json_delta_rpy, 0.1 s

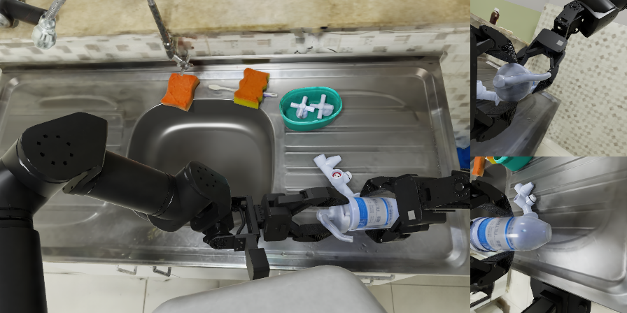R 335 -185 84, 5 45 -89, -99 -9 -10, 65. L 329 -137 102, 11 -97 -21, -47 13 -87, 74. Camera 145 -8 852, 38 11 -92, 4 -99 -10

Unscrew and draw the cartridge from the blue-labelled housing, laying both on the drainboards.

{"right": {"grip": 0.25}, "left": {"rotation": {"roll": -1.0, "pitch": 11.5, "yaw": 2.2}, "grip": 0.36}}
